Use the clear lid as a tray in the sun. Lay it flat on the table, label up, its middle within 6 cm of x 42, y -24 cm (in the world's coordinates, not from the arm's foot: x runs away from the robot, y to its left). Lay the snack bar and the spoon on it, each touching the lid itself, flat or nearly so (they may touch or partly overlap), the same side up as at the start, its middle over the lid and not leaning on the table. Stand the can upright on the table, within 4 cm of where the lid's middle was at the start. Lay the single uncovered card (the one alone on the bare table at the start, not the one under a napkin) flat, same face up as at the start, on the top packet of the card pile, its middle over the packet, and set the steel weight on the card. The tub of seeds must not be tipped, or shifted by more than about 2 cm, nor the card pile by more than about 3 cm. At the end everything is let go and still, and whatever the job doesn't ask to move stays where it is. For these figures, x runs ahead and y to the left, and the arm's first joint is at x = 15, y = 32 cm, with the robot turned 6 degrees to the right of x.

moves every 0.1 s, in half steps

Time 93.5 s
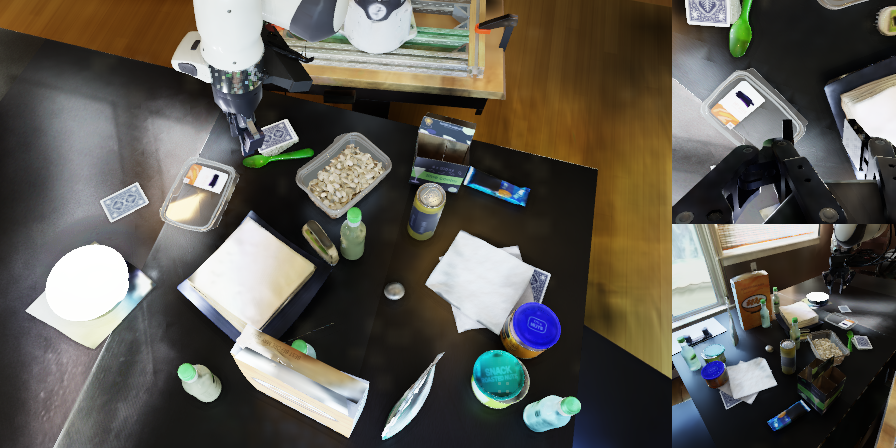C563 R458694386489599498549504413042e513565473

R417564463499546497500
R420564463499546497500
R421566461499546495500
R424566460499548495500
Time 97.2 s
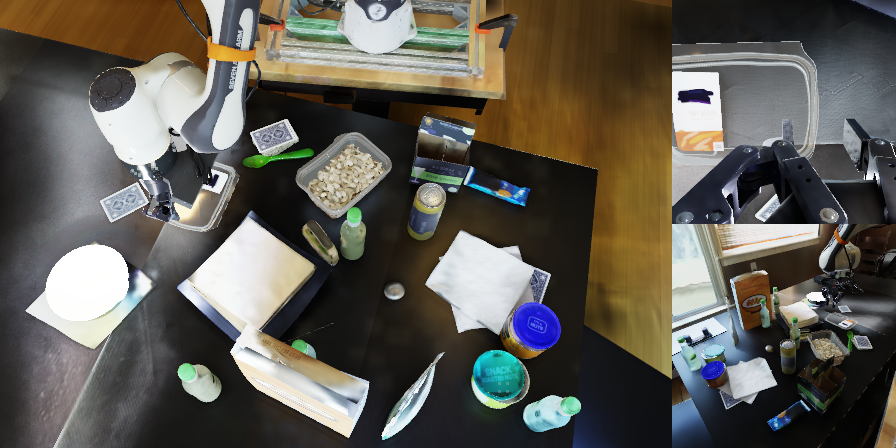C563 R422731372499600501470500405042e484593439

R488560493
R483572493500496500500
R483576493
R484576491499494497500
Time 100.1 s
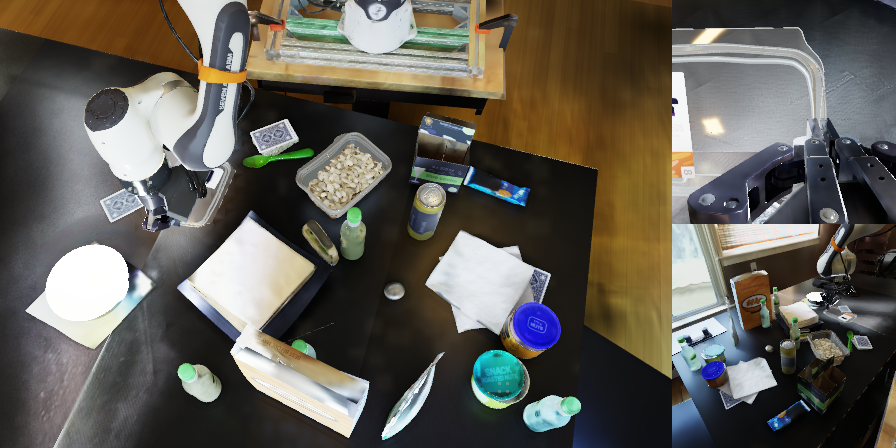C563 R419738368501600500473500404005e481599436

R505488519
R501484514
R498484511
R499488506
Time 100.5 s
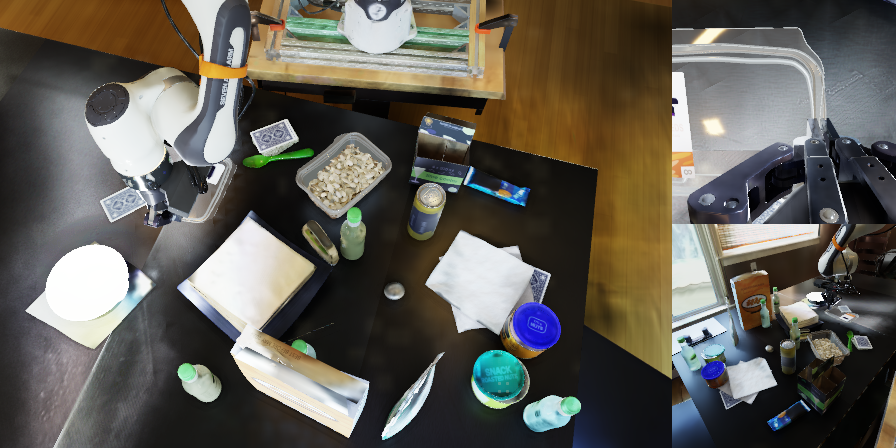C563 R419736370501600501472501404005e481597437

R499494502
hold
R499504497
R498506496
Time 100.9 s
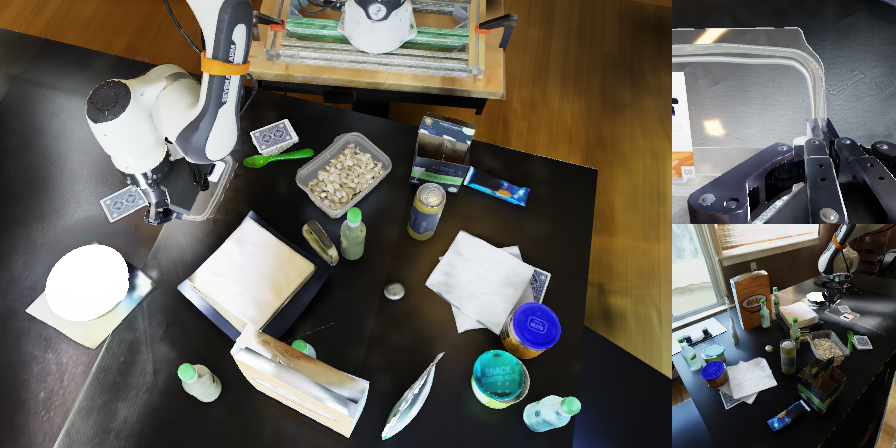C563 R420735371500600501473501404005e482596437

R495506497
R495504497
R495504497
R496504495
R496504495
R498504496
R498506496
R483496520500486500495
R470486543500470500495
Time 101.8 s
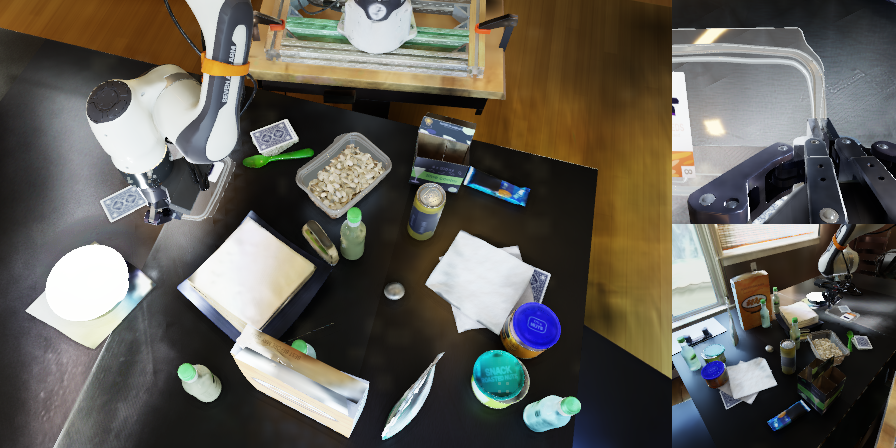C563 R419736371500600501476501403005e482596438

R457480565500456500495
R450476582500450500495
R453474588500448500495
R460472588498448499495
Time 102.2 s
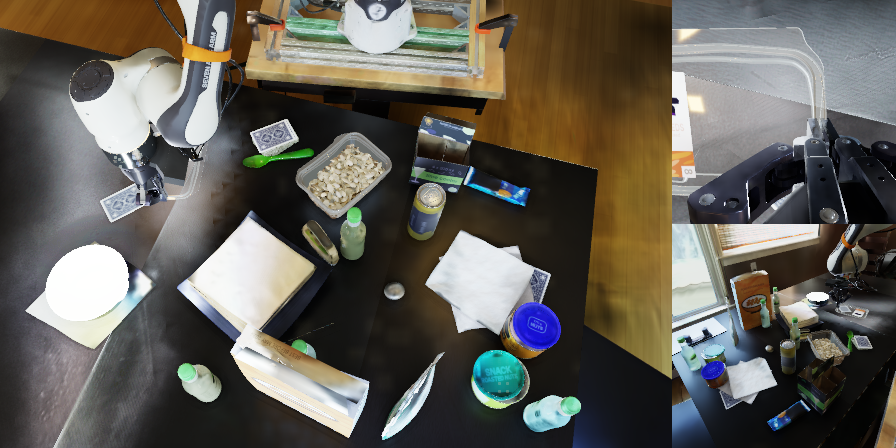C563 R411735381499600502496502400005e479595441

R468474583498446499495
R470476582498446496495
R470482580498446496495
R467486580497446498495
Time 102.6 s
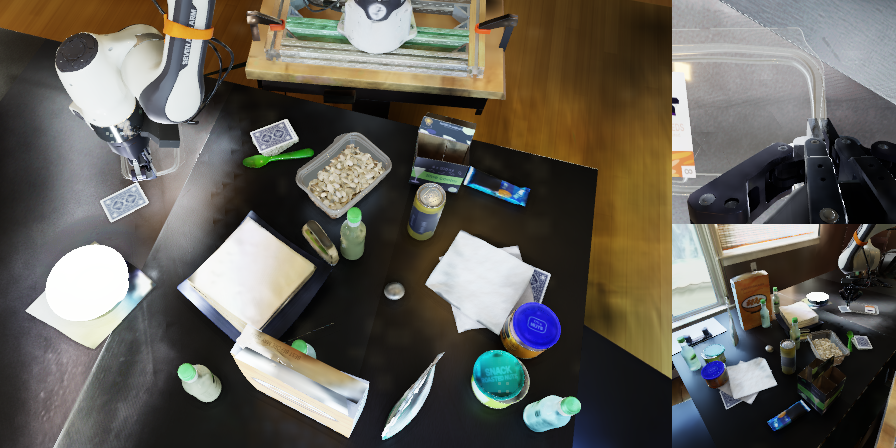C563 R403734395499600501526502403005e474593449

R465494579498446499495
R466500578498446499495
R471516569498446499495
R477528556498450499495
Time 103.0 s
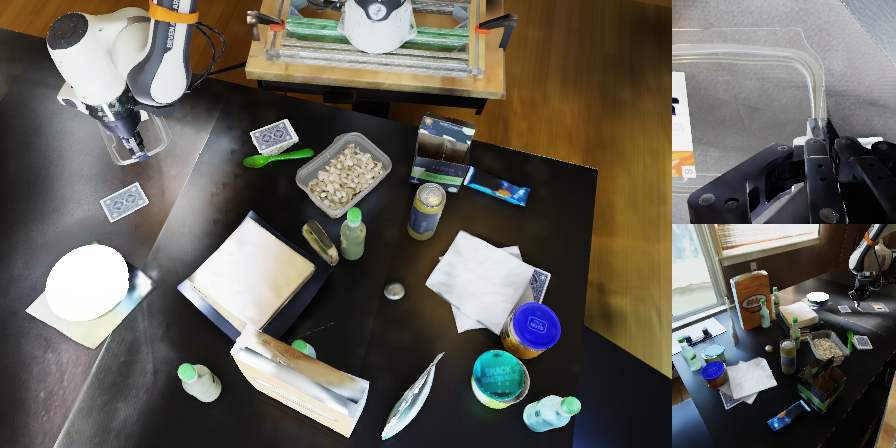C563 R397735406499600501548502412005e470593454

R485530538498460499495
R493538517498470499495
R498540503497478498495
R500538496496482500495
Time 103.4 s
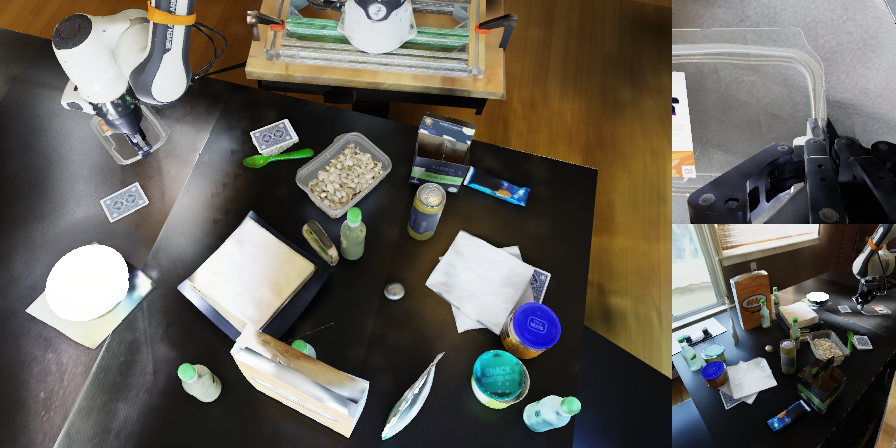C563 R396741412499600501562501422005e467595456

R497532494497486501495
R493526496497488501495
R491520495498490499495
R490516494498492499495
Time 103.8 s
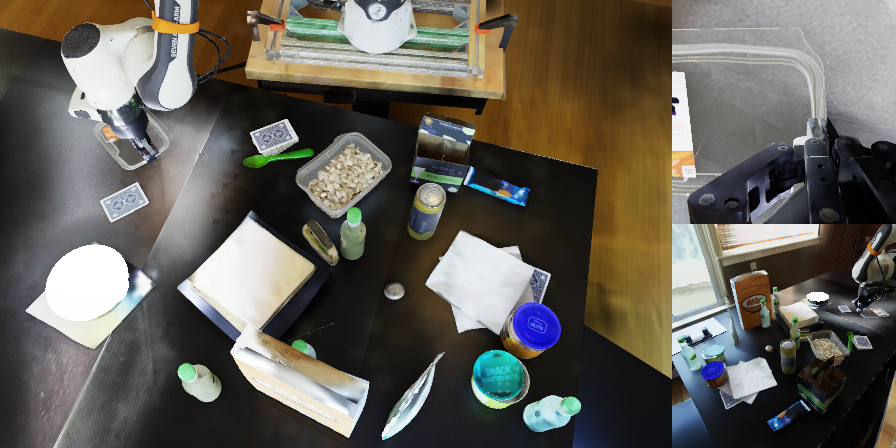C563 R396745412499600501566502425005e465598455

R488516493
R488516493
R488516493
R488514493
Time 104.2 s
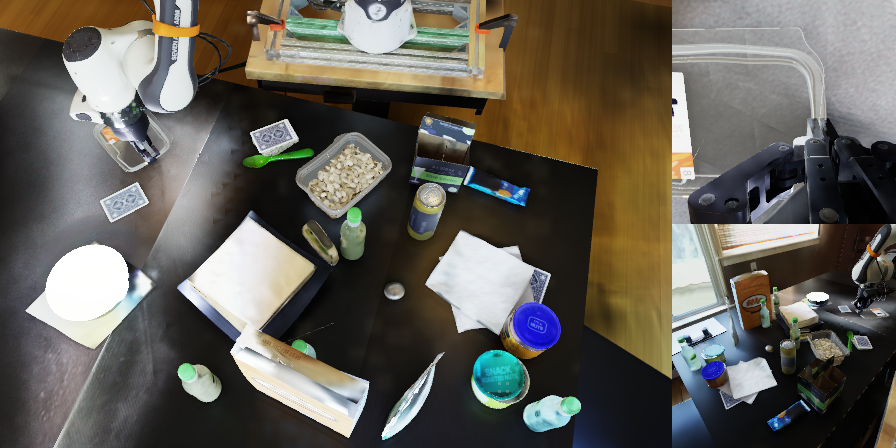C563 R396747412499600502567502426005e464599455

R490510494
R490508494
R490506494
R490506494
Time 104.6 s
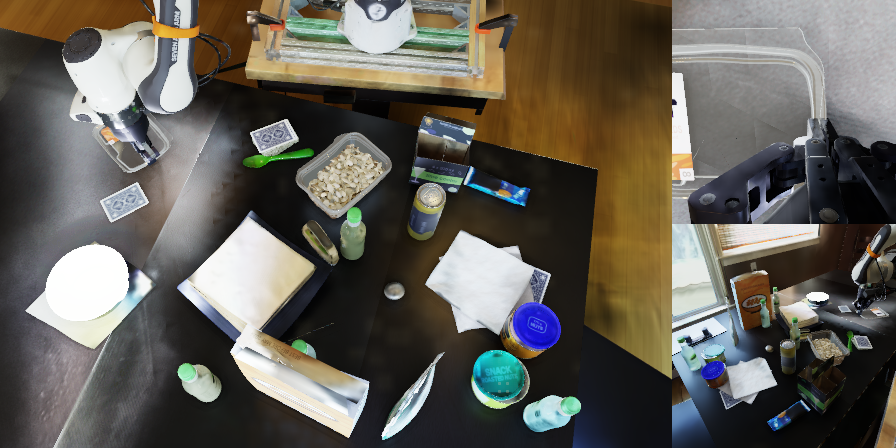C563 R396748412499600501567502426004e464600455

R491506495
R493504496498500499540
R497502498498500499540
R501502498498500499537
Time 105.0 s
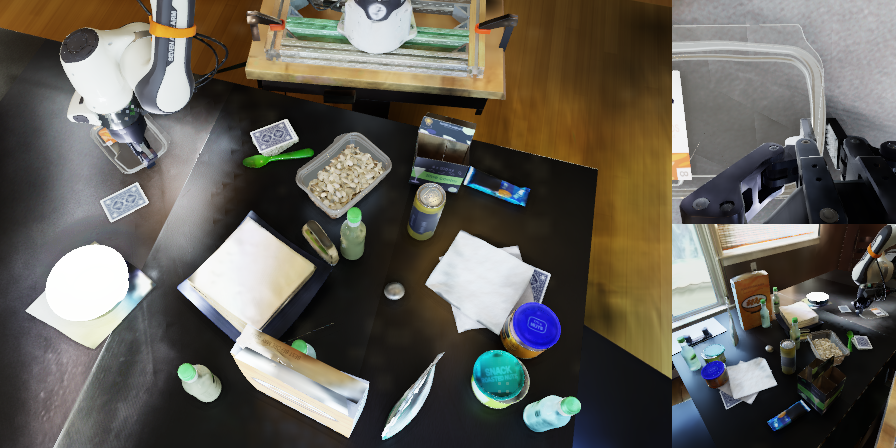C563 R395748411499600500568500427019e463600456

R502502501500500500529
R502502504500500500520
R500500504500500500512
R500498504
